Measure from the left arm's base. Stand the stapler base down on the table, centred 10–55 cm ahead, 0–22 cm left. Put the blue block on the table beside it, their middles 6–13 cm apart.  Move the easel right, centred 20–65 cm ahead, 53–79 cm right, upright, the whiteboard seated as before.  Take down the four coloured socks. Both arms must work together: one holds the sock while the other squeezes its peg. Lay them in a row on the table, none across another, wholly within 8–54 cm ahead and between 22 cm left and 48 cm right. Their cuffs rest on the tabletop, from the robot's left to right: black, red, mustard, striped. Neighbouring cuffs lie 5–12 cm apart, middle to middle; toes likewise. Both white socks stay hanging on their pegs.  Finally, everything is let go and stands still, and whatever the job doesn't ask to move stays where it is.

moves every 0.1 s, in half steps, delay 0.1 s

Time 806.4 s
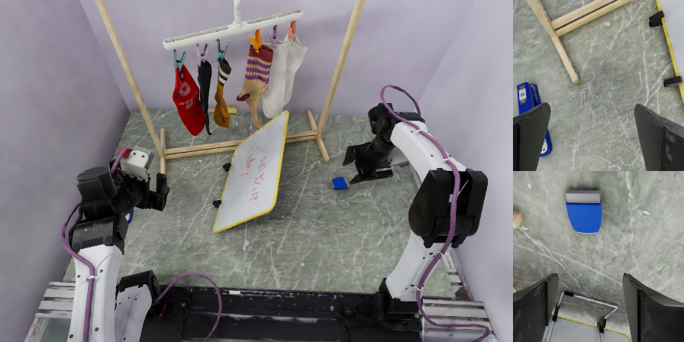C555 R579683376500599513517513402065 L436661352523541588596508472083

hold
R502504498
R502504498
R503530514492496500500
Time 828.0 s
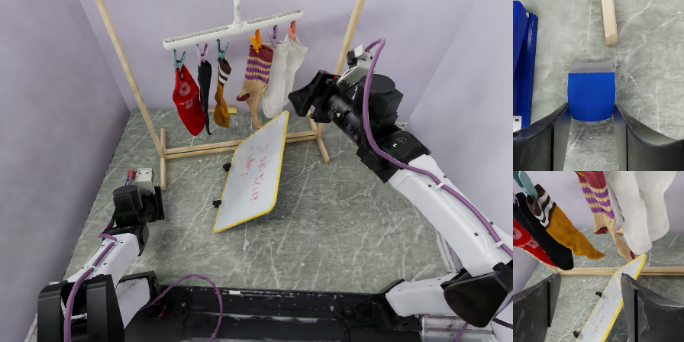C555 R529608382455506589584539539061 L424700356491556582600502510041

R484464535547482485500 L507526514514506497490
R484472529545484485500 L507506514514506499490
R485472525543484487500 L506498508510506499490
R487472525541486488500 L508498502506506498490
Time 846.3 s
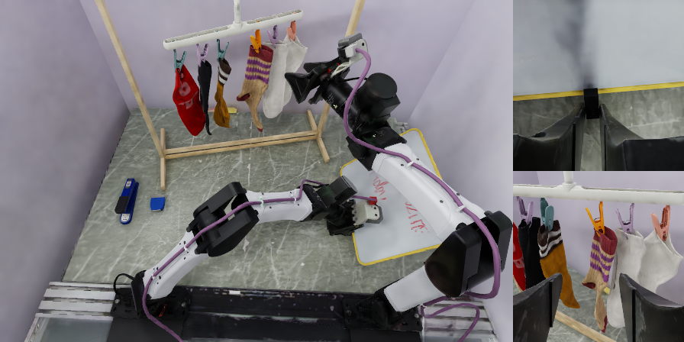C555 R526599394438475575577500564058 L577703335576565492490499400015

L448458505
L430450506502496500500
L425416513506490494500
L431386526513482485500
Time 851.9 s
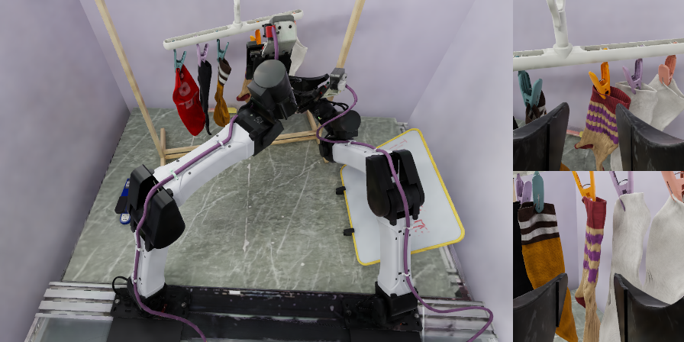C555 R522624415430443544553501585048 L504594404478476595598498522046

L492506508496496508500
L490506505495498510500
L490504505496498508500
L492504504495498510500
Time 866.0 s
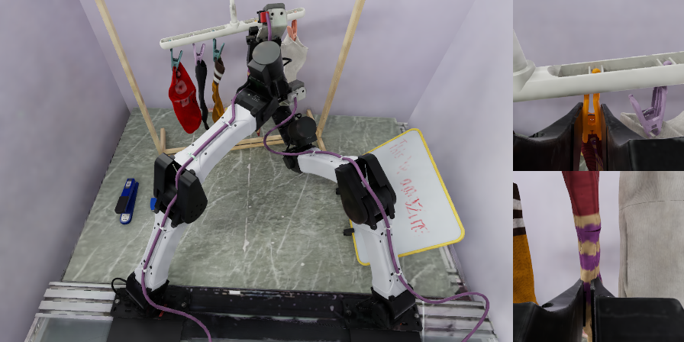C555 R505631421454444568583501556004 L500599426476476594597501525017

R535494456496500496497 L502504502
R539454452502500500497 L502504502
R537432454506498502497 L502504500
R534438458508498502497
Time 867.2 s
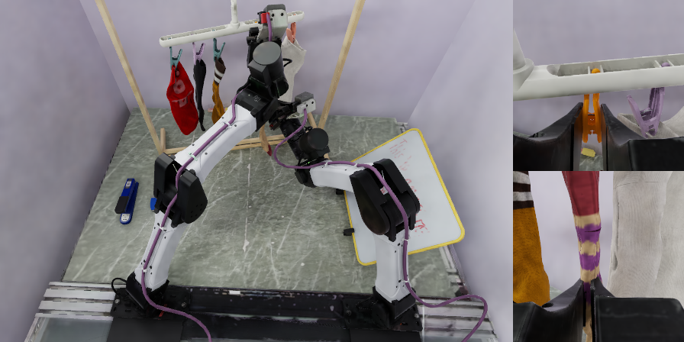C555 R511635411452452573583502556004 L501600426476477594597502525017

R517474489
R517474489
R517472489
R515472491
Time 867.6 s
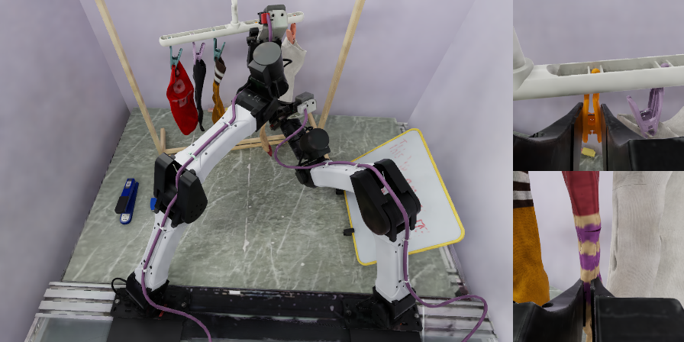C555 R512635410451452573583501556004 L501600426476477594597502525017

R510478493
R502492496
R496508498
R496512500
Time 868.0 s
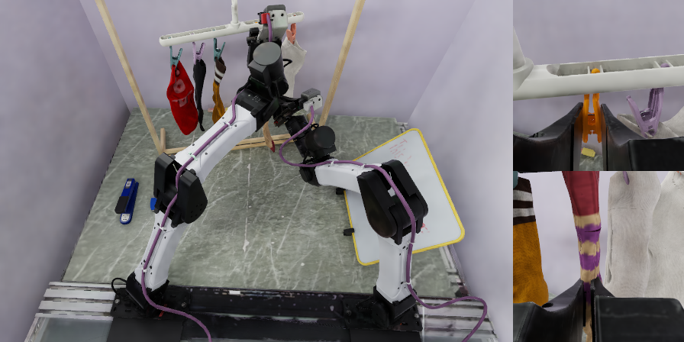C555 R514630409452450571583500556004 L501600426476477594597502525017

R496510502
R498506502
R498506502
R498506502
R498506502
R498506502
R498506502
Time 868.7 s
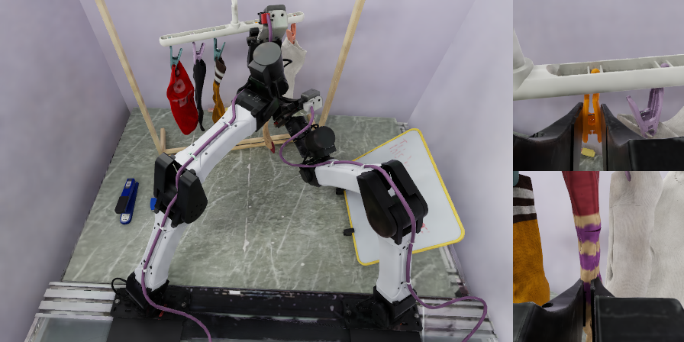C555 R514631409451450572582501557004 L501600426476477594597502525017

R498506502
R515508479491506490497 L494498498500500498531
R533510456487512485497 L490496497500500498531
R537506450487514483497 L490496497500500498528
R532478434493516484497 L483476491506500494500
R524470426497518486497 L477456487509498489500
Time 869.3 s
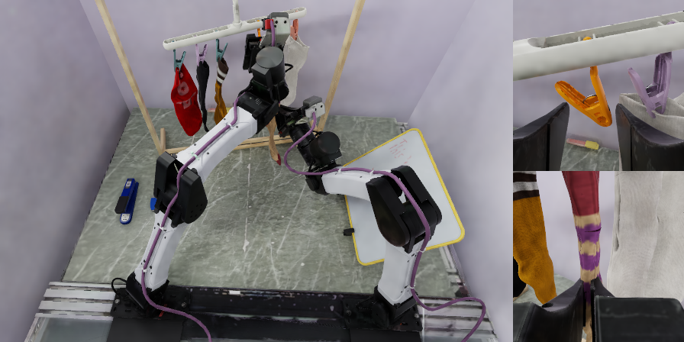C555 R516636405449459576583500556004 L502606427478481596597508524046

R513494421491518485497 L475450487511498487500
R503496412491518485497 L473444486513496487500
R503500414491520483497 L471440484513496485500
R507510415489522481497 L469440484513496485500
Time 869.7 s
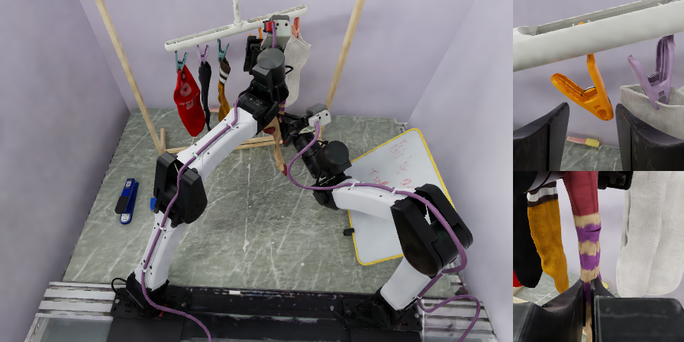C555 R519632392451463579585497552004 L503608428479482596597510522046

R509510443493518484497 L469442484513496485500
R511508443493518484497 L474440462513496487500
R510512439491520485497 L480442441513498489500
R507520421489522481497 L483442423513498489500
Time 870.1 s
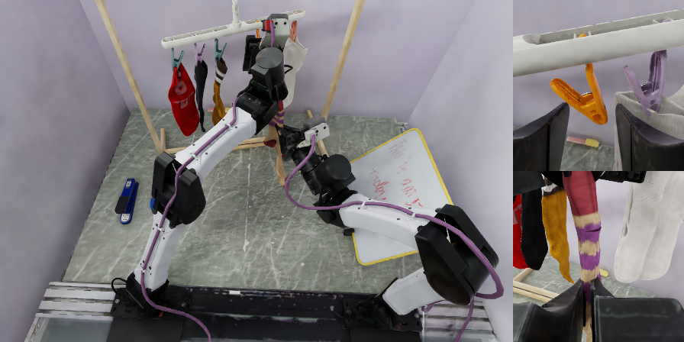C555 R518632379453469583588494547004 L502607426480482596597509522046

R504510438493516484497 L486434433515496485500
R510508439493518484497 L482430431517498483500
R517518441489522483497 L472440432517500485500
R514530425485522479497 L464460428513504487500
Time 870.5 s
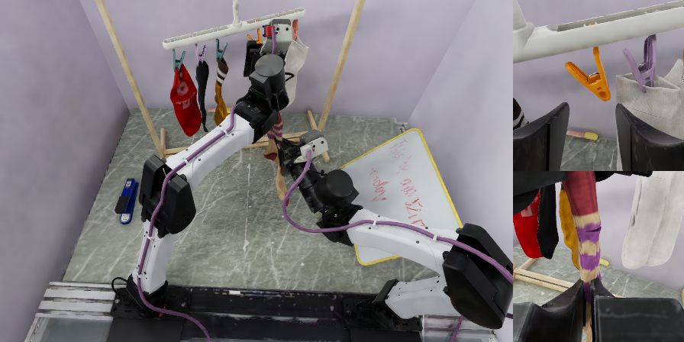C555 R517631367455473585589491544004 L503605418483482597598508519046

R508522439489516483497 L468454442515502487500
R515524443489520481497 L470450442517510485500
R519534443487524477497 L472454442519518483500
R514544429484524473497 L470474438515524487500
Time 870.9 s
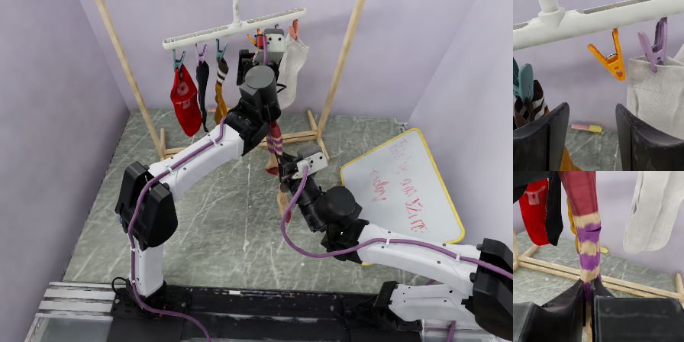C555 R517631356458479588591489540004 L499606410486482597598509516046

R511544417484524471497 L468472434517530483500
R519548423482530469497 L464468436521536481500
R526552436482532467497 L466470442521534481500
R526562438480536463497 L460474442519540481500
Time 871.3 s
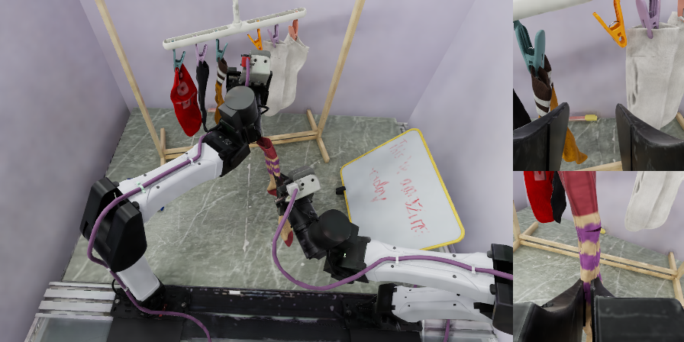C555 R515635342462488592592485536004 L496611399502483598600510500046

R526564440478538459497 L456476440519542481500
R525546456482534467497 L465476454517536483500
R517544479482534469497 L457472458519536481500
R516550501482538469497 L452472463519540483500
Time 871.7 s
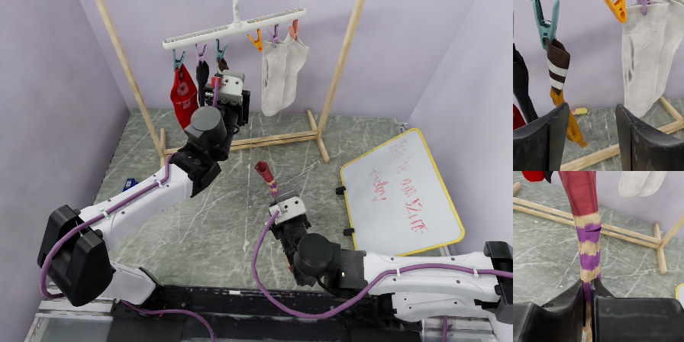C555 R516643332471502596592474529004 L489614390519481596598507482046

R512544505486532473497 L456482473515534485500
R508544526486530473497 L443476479515532487500
R511542545486530475497 L445464485517534485500
R507534556489530479497 L439476490513534489500
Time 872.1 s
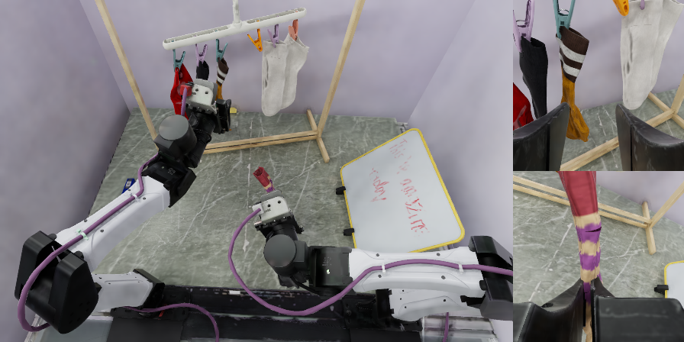C555 R515649333483512598592465520004 L480617387532479592595503468046

R508534568489530479497 L426476494513532489500
R508538566489526479497 L432472494515534489500
R504536570487526479497 L430472496515536491500
R501526552491518483497 L452468495516530493500
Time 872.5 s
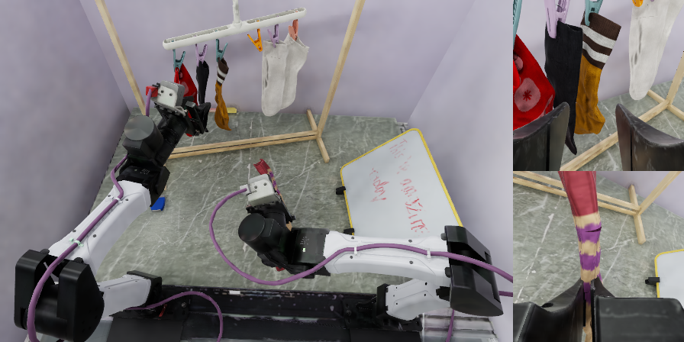C555 R515654342496518598591459511004 L468619388541479589591500458046

R503530550489516483497 L454468495516530495500
R507534550489516483497 L450480499514532495500
R504536562487520483497 L428490506512532495500
R505530550489518485497 L436490510512522495500
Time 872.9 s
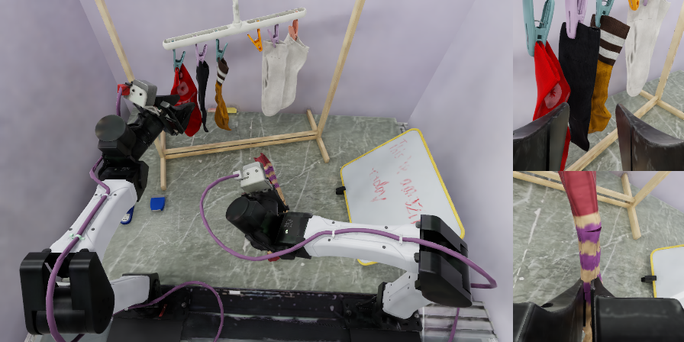C555 R515659351507523597588454505004 L457619387552476582584498446046

R509536544487518483497 L444486503512526497500
R514536539487518483497 L444476499516528499500
R515540549485520481497 L424476503518528501500
R518536541487518483497 L428472506518520501500
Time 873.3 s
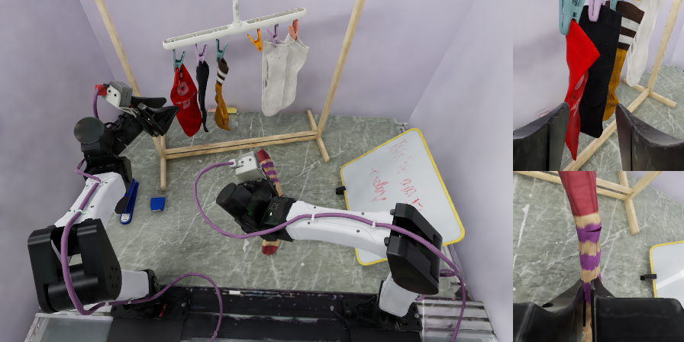C555 R514665359516528595586449500004 L446623388561475575577495436046

R525546543485520479497 L466466500518514503500
R529552544483522477497 L496458492518510503500
R524544541485520479497 L502454494518504503500
R533556546483524477497 L496458502516500503500
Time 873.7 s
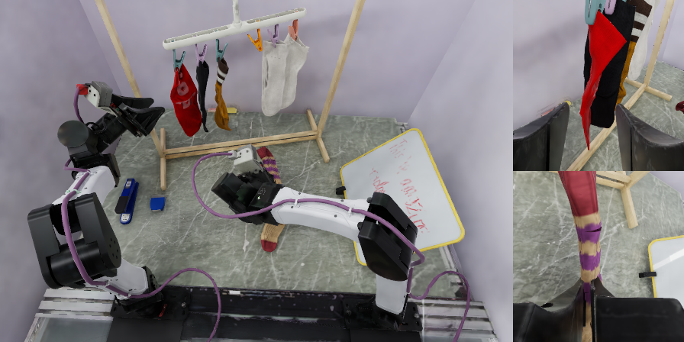C555 R516671366527533591583444496004 L440624389566474570572495431046

R543560544478526475497 L492462506514496501500
R532544534483520479497 L490464509514496501500
R542554532481522477497 L488472509512494499500
R550558527478524475497 L488486509506494498500
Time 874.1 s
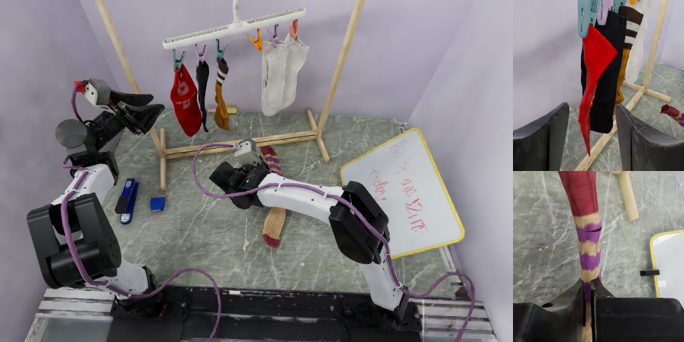C555 R518679374537537585579439492004 L440621388568472568571498429046

R537540520483520479497 L491498511502494496500
R543546519483520479497 L493504510
R549542511483518477497 L494502506
R545540513483518479497 L494502504
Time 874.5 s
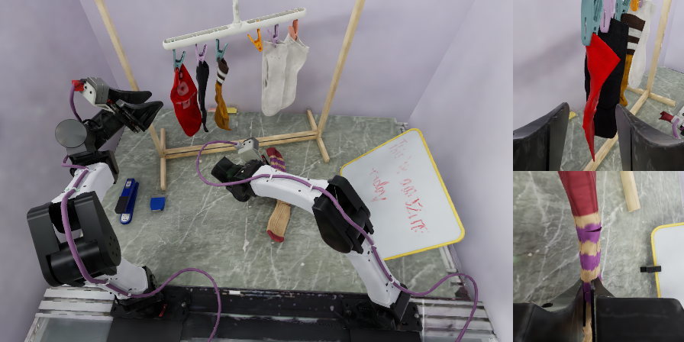C555 R523687378548541577574433489004 L439619389566470568572501431046

R537532510485514481497 L498500500
R538528506485512481497
R534520502487510483497
R530516502489510485497
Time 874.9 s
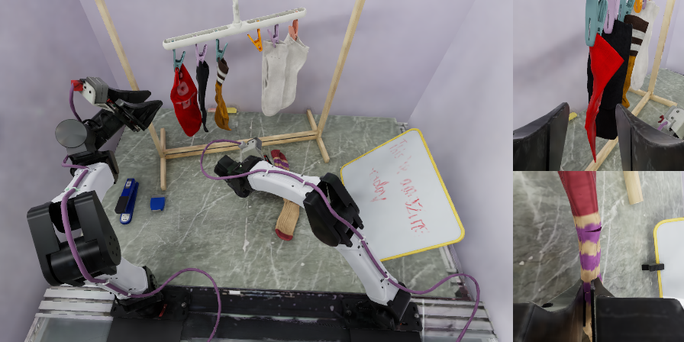C555 R526692381555543572571430488004 L439619389565469569573500431046

R528516504491510485497
R530518502489508485497
R530516502489508485497
R528516502489508485497
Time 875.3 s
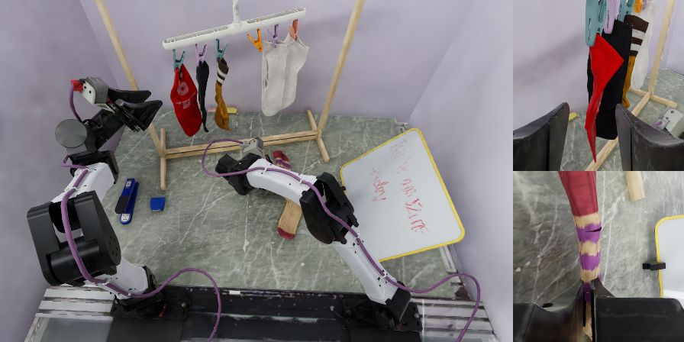C555 R527695382558544569569429488004 L439619389565469569573500431046

R526512504491508485497
R524510501493506486497
R522506497493504486497
R522506495495504488497
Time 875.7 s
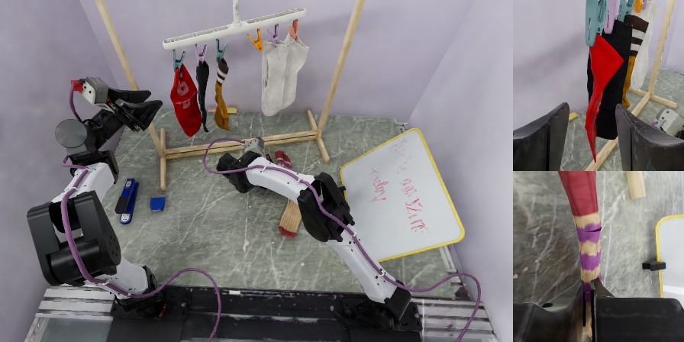C555 R528696383560545566568427488004 L439619389565469569573500431046

R520506497495504488497
R520506497495502488497
R520506497495502488497
R518506497495502488497
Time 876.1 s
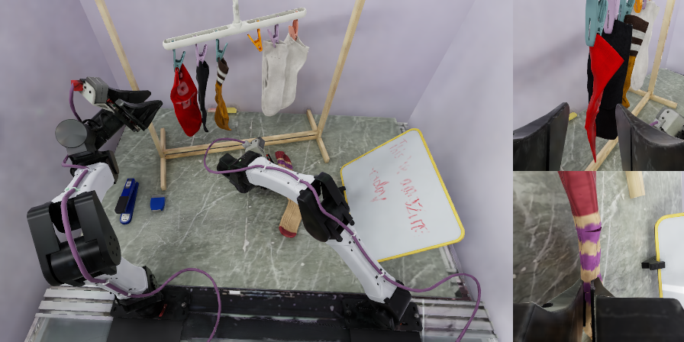C555 R529696383561545566567427488004 L439619389565469569573500431046

R516504497495502490497
R510502499498500492497
hold
hold
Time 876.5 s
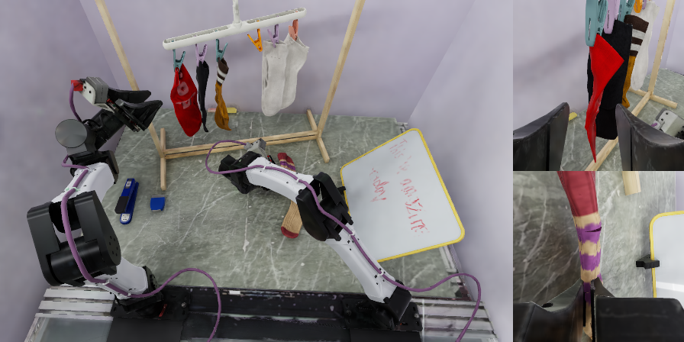C555 R531697383563544564564424489004 L439619389565469569573500431046

hold
hold
hold
hold
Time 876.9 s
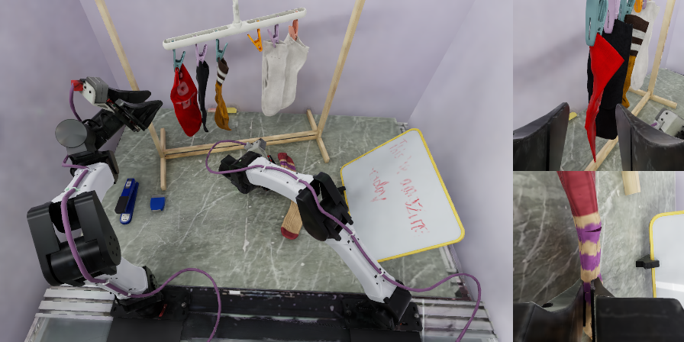C555 R531697383564544564563424489004 L439619389565469569573500431046

hold
hold
hold
hold
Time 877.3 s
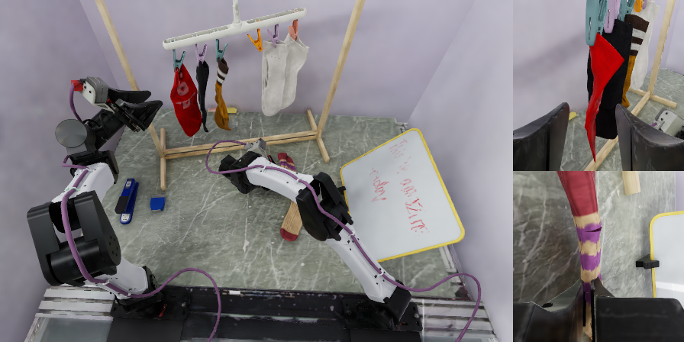C555 R531697383564544564563423489004 L439619389565469569573500431046

hold
hold
hold
hold
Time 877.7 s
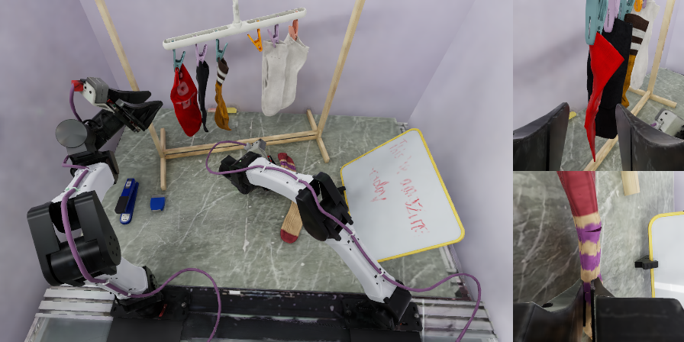C555 R531697383564543564563423489004 L439619389565470569573499431046

hold
hold
hold
R498498500500500502520 L500498500500500502519
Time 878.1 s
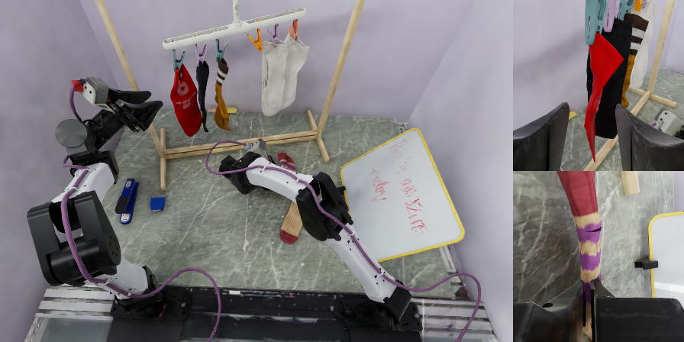C555 R531697383564543564563423489004 L439619389566470569573500431046

R498498500500500500520 L500500500500500502519
R498498500500500500518 L500500500500500500514
hold
hold
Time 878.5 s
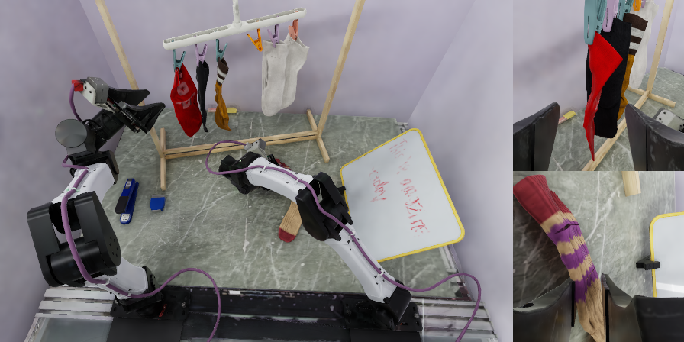C555 R531697383563543564563423489023 L439619389566470569572499431065

hold
hold
R483482483 L515516519
R466466466502500502500 L530534538
R464468464 L528536540
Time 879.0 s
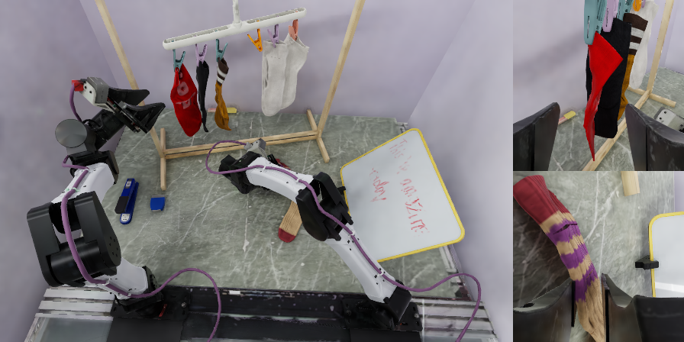C555 R531696383564543564563424488023 L440619389566470569572500431065

R461460456504494506500 L533542556
R463454452504488506500 L530536564498492498500
R470436460511480513500 L538524572498492498500
R468406472519474523500 L545512577498492500500
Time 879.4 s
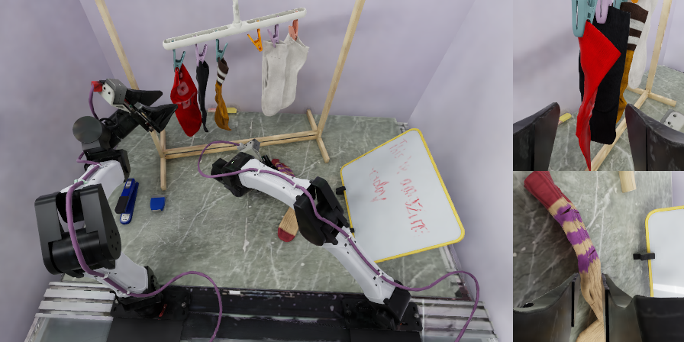C555 R526693378561543566564424489023 L447624394568471567571500429065

R463382490528468534500 L526502563500492500500
R450372507535464544500 L507502546500490498500
R447384517537462544500 L492508531500492498500
R443398519534460540500 L491508525500492498500
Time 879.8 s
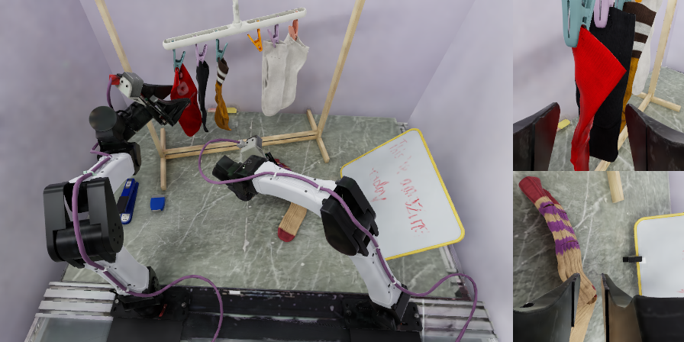C555 R525678374547542577574433492023 L452624400567471568571501430065

R439406520532458538500 L493508522
R435406520532456538500 L493506520
R431400518533454542500 L497504516
R429394516533452544500 L499498510
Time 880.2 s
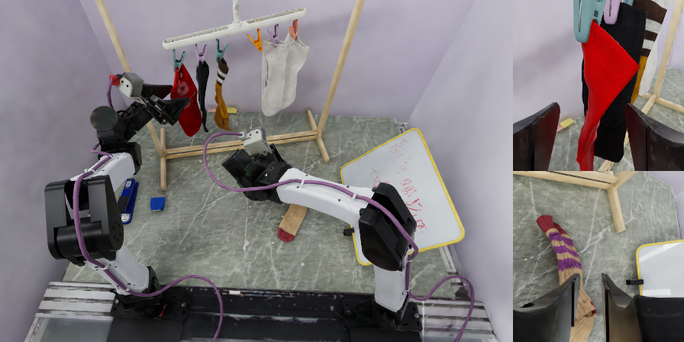C555 R522666375530536589583444495023 L451626402565471570573500432065

R429388516533450544500 L502494504
R429386514533448544500 L504494500
R429384512535448542500
R426382510535448542500
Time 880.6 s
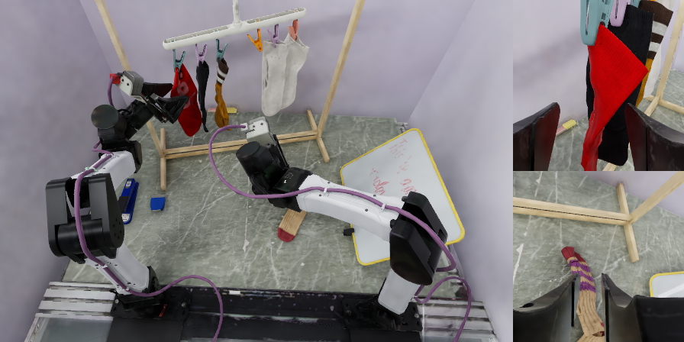C555 R517654377508527596591458504023 L451625403565470570574500432065

R420380509535448542500
R421380511534450540500
R434400508530458532500
R436400506528460532500
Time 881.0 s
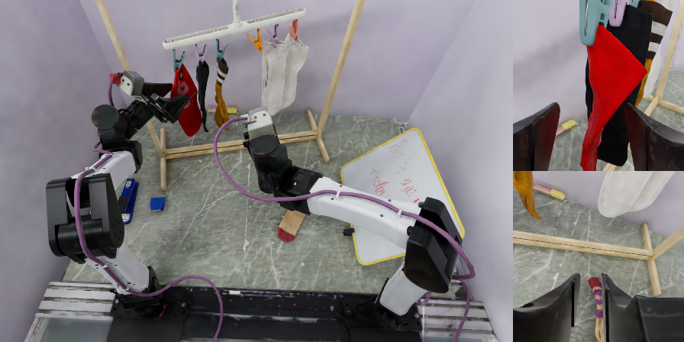C555 R508642378487516598594472517023 L451625403565470570573500432065

R434392504530460532500
R438392502528462530500
R434376502532462534500
R428362504534460538500
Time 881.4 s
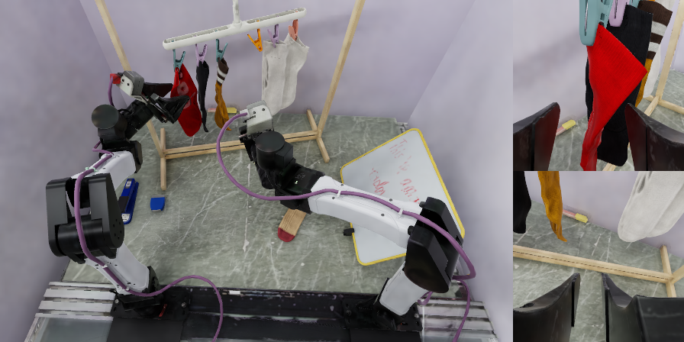C555 R502636380474508596594478527023 L451625403565470570573500432065

R434370504534464536500
R428374504534462536500
R424384503534460532500
R428402502530462528500
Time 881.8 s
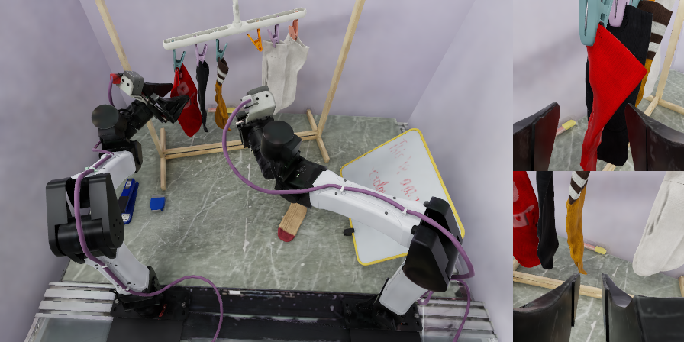C555 R497624381465495594593487534023 L451625403565470570573500432065

R426400500532460530500
R428400496532462530500
R428400496532462532500
R443416491526468527500
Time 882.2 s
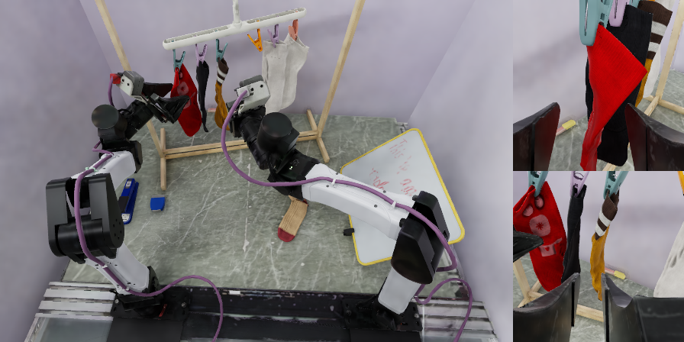C555 R488616383455484588590492544023 L451625403565470570573500432065

R449426489524470525500
R455432489523474523500
R455432491523474523500
R459438490523476521500
